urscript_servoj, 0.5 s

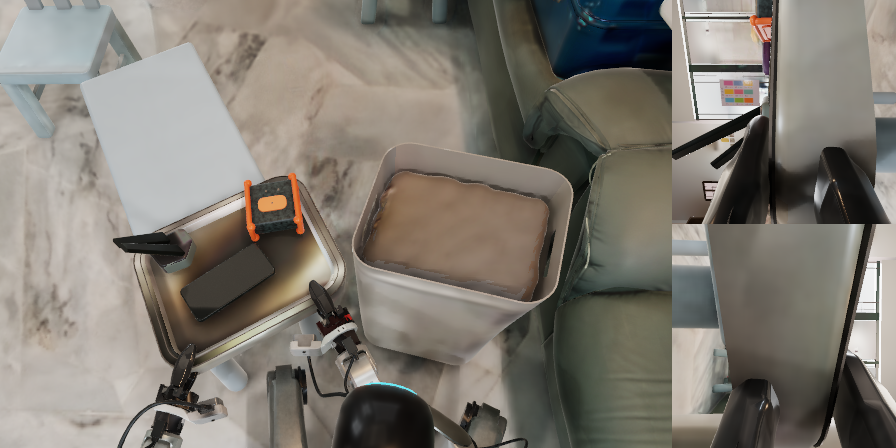R joints -67 -3 56 11 -62 34 9, 349 156 494, 77 64 3, -4 0 100, 20. L joints 18 29 55 -6 40 -48 3, 195 342 496, 100 -5 2, 3 3 -100, 14. Camera 2 7 1408, 47 13 -88, 18 -98 -5
servoj([-1.1752, -0.0532, 0.9804, 0.1923, -1.0884, 0.5870, 0.1614]) # right
rq_move(185) # right
servoj([0.3158, 0.5068, 0.9549, -0.0971, 0.6954, -0.8420, 0.0581]) # left
rq_move(205) # left

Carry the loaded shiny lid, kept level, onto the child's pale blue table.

servoj([-1.1787, -0.0388, 0.9816, 0.1795, -1.0669, 0.5930, 0.2131]) # right
rq_move(255) # right
servoj([0.3463, 0.5152, 0.9434, -0.0946, 0.6481, -0.8322, 0.0208]) # left
rq_move(255) # left
